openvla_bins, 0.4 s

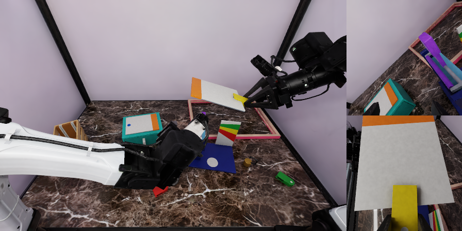R 221 -44 442, -82 33 47, 22 -58 79, 27. L 27 48 486, 21 -43 88, 74 65 14, 59. Camera 581, -1 -76 -65

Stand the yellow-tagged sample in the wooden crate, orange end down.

95 131 146 121 148 115 0 116 129 126 139 111 147 168
